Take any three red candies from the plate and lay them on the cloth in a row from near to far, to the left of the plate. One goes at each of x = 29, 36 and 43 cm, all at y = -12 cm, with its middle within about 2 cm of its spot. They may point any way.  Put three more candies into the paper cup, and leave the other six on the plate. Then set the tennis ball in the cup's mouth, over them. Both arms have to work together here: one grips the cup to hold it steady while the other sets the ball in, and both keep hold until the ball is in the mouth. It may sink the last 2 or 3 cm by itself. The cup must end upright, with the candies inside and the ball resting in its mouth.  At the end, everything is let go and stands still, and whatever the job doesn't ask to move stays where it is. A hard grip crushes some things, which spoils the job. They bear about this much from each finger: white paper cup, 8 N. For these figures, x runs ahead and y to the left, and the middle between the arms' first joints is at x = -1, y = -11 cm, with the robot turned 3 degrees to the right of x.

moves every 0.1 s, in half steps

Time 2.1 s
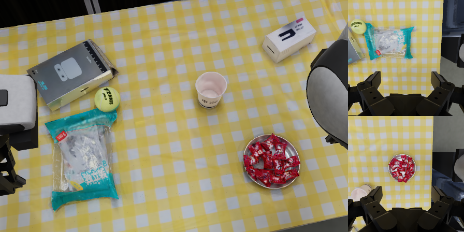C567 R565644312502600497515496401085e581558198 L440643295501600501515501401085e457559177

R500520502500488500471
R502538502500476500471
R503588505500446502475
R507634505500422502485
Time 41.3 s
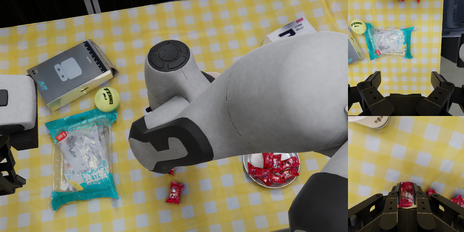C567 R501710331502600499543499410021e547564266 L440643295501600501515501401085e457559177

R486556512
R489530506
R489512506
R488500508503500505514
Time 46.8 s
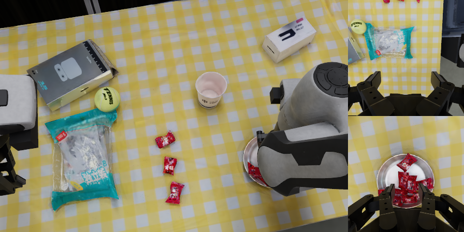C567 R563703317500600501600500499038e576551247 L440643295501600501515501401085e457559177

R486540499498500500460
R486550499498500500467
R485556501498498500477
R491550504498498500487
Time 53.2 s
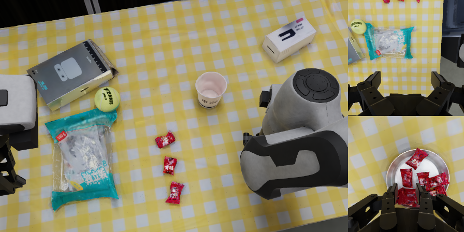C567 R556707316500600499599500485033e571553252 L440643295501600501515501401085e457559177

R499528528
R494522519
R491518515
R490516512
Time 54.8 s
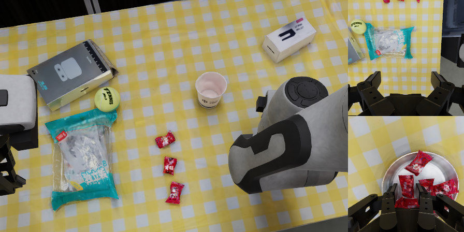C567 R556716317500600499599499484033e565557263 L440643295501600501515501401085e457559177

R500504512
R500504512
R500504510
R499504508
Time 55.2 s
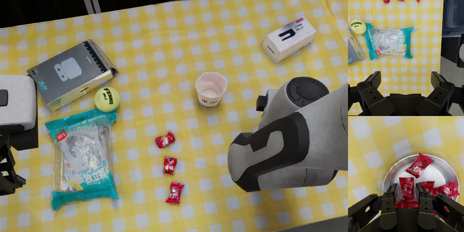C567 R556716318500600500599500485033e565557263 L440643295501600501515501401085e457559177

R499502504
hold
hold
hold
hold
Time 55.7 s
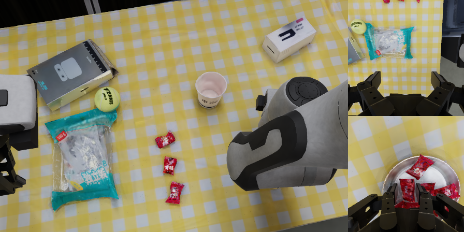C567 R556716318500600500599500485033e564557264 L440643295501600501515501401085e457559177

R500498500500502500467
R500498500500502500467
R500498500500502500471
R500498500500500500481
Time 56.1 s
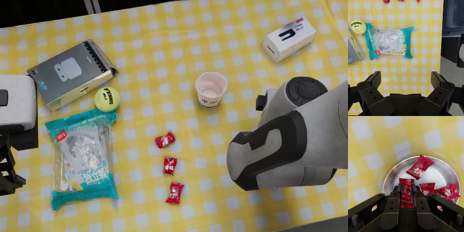C567 R556716318500600500599500485016e564557264 L440643295501600501515501401085e457559177

R500498500500500500484
R500498500500500500484
R500498500500500500484
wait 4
R500484500
R500468500
R498426500498518500490
R495390495498534500490
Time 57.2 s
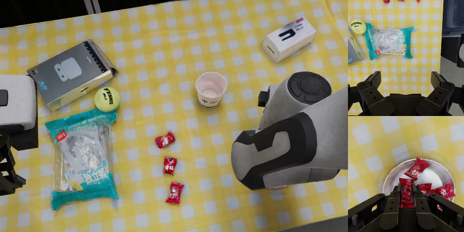C567 R557712320501600500598499481016e567556260 L440643295501600501515501401085e457559177

R480374510498560502490
R465372526500578502490
R446398559500596502490
R433426587500606500490
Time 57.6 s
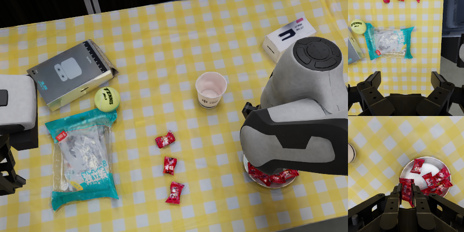C567 R552695326499600501583502444016e575551247 L440643295501600501515501401085e457559177

R435458583498592498490
R442482568494574497490
R460502539493546497490
R476514518493526497490
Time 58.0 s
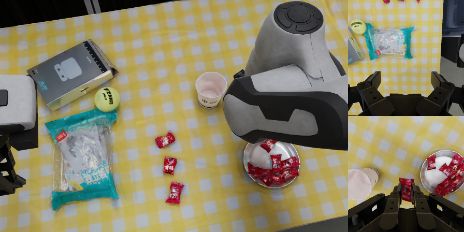C567 R545689337499600503559503419016e572552249 L440643295501600501515501401085e457559177

R487516504492514499490
R491512496494508499490
R491508494494504499490
R491506494
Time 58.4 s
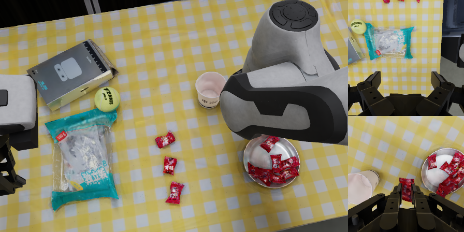C567 R545690337500600501556501417016e571552251 L440643295501600501515501401085e457559177

R491504496
R492504499
R496502499
R498502500
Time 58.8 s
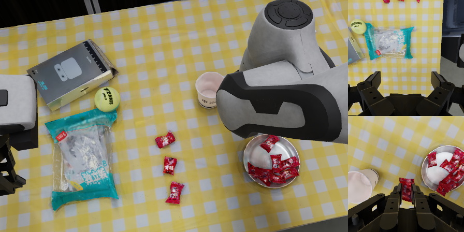C567 R544691337500600500555500417016e570553252 L440643295501600501515501401085e457559177

hold
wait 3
R491498513
R481498525
R457496557
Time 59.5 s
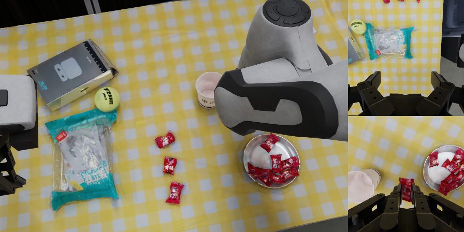C567 R543690338500600500555500416016e569553253 L440643295501600501515501401085e457559177

R435498583
R419500605
R413504616
R430510601
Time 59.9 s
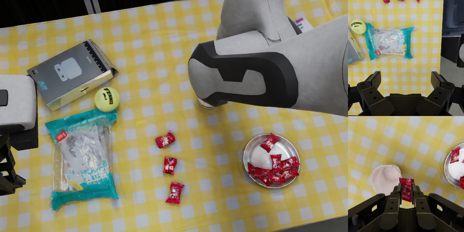C567 R531688351499600500555501417016e563556260 L440643295501600501515501401085e457559177

R450512582
R476512552
R492508531
R501502516
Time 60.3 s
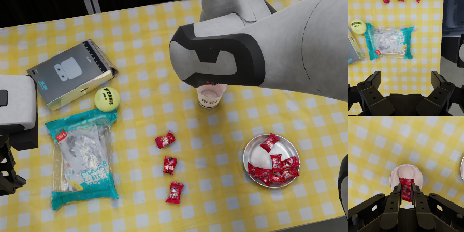C567 R526690359500600499555500417016e558560267 L440643295501600501515501401085e457559177

R504498509
R505496505
R505496505
R505496505
R506498503
R506498503
R506500501
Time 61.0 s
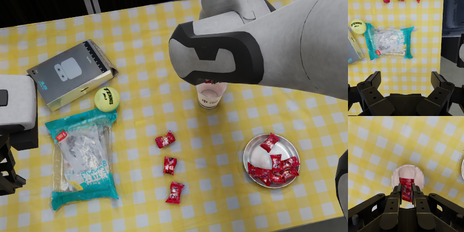C567 R526690359500600500555500417016e558561268 L440643295501600501515501401085e457559177

R506500501
hold
hold
hold
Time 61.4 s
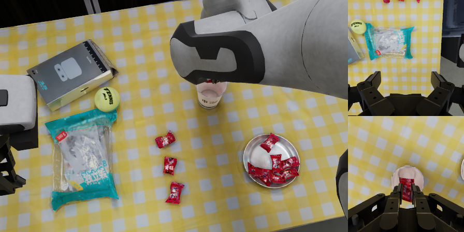C567 R526690360500600499555500416015e557561268 L440643295501600501515501401085e457559177

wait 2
R498514500
R498530502
R498544502
R497556504
R495556507
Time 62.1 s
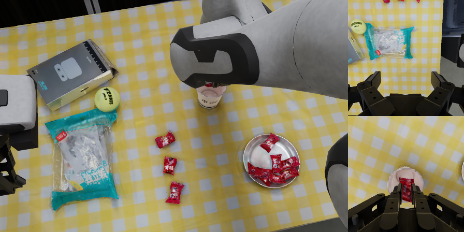C567 R527695359501600498554498416015e556562270 L440643295501600501515501401085e457559177

R492550509
R490540508
R488532508506498503490
R489524506506496503490
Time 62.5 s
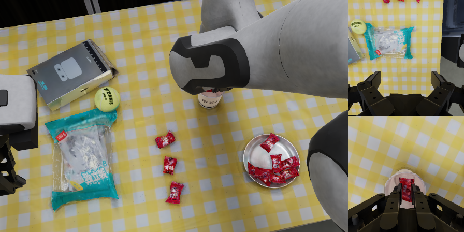C567 R527700359502600498554497416015e554564273 L440643295501600501515501401085e457559177

R491520502505496505490
R492516500503496505490
R492510500503496505490
R494508501504496503490
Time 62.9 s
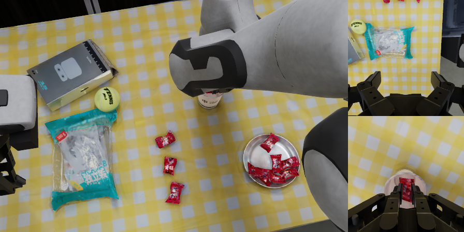C567 R527702359502600498554497416015e554565273 L440643295501600501515501401085e457559177

R492506500504496503490
R491506502504496503514
R493506503504496503507
R494506501504498503507
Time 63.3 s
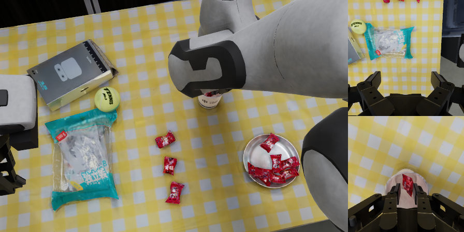C567 R526702359501600499555499416023e554565274 L440643295501600501515501401085e457559177

R498504500
hold
hold
hold
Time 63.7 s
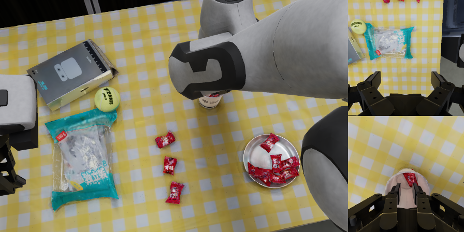C567 R526703359500600500555500416022e554565274 L440643295501600501515501401085e457559177

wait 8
R500478498
R500460498
R505434493
R511416484
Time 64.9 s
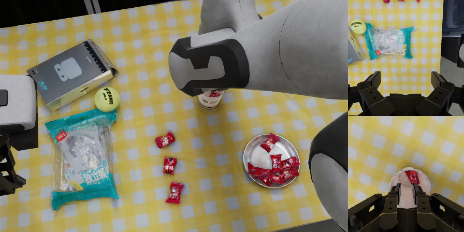C567 R525698360499600501555501416022e555563271 L440643295501600501515501401085e457559177

R540434453498474498534
R569460426499450496534
R600492393497418495530
R618510372499398496521
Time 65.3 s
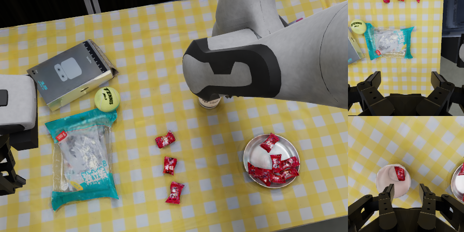C567 R533693351499600500575501434049e562558263 L440643295501600501515501401085e457559177

R623518365501384496511
R620516362502378498500
R611514364502384498500
R606510371502392498500
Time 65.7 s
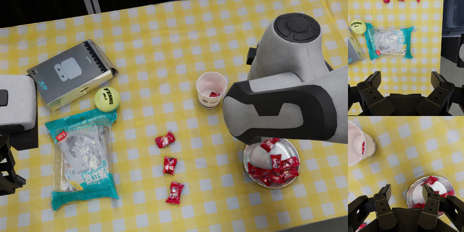C567 R550697332500600499599500488056e570553254 L440643295501600501515501401085e457559177

R597516384502428498500
R589522395504458501500
R571524416504480501500
R557524434502490500500
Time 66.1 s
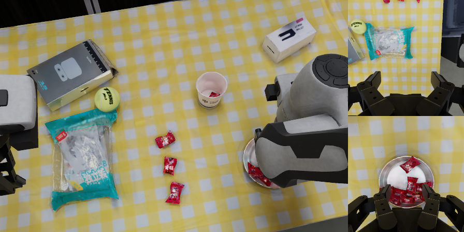C567 R563701317500600499599500511056e576551246 L440643295501600501515501401085e457559177

R536514462502494500500
R519506483
R511500496
R508496501
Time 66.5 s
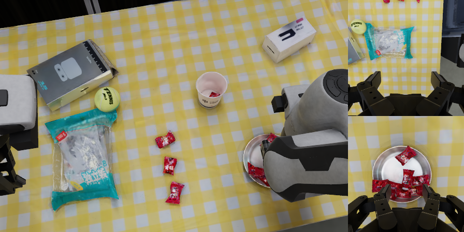C567 R565703313499600500599501512056e577551244 L440643295501600501515501401085e457559177

R508496501
R508496501
R508498501
R506500499
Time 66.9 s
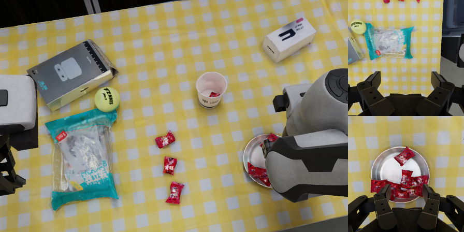C567 R566702314499600500599500513056e578551244 L440643295501600501515501401085e457559177

R502500498
hold
hold
hold
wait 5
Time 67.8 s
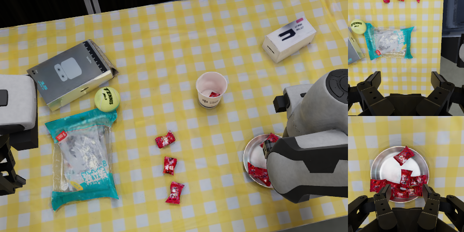C567 R566702314500600500599500513056e578551244 L440643295501600501515501401085e457559177

hold
R497516514500502500480
R495530526500502500480
R495542536498500500484
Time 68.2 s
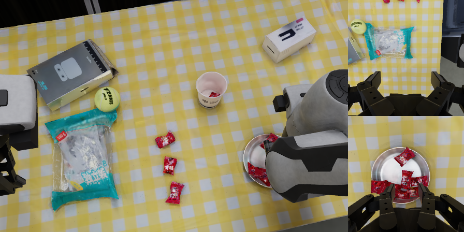C567 R566703314499600501599501512039e577551245 L440643295501600501515501401085e457559177

R498554544498500498494
R502554541
R504552533
R502546523
